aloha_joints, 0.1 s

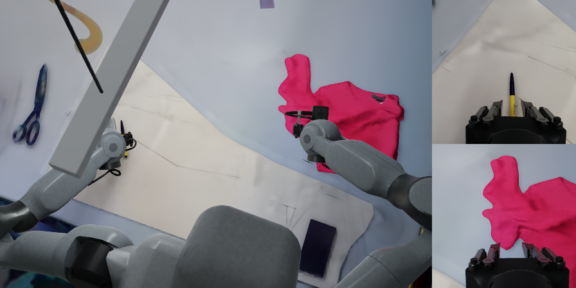R joints 36 59 -99 91 135 -17 35, 594 -95 103, 43 13 -89, 28 -96 0, 40. L joints 76 -28 -24 -111 -106 29 -61, 389 439 51, 40 23 -89, 49 -87 0, 35. Camera -33 -34 1542, 32 12 -94, 34 -94 0
[1.332, -0.491, -0.412, -1.944, -1.850, 0.505, -1.072, 0.39, 0.636, 1.034, -1.720, 1.588, 2.365, -0.303, 0.609, 0.45]

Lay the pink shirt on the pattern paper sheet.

[1.327, -0.462, -0.387, -1.945, -1.864, 0.473, -1.063, 0.38, 0.553, 1.180, -1.688, 1.409, 2.357, -0.283, 0.582, 0.45]
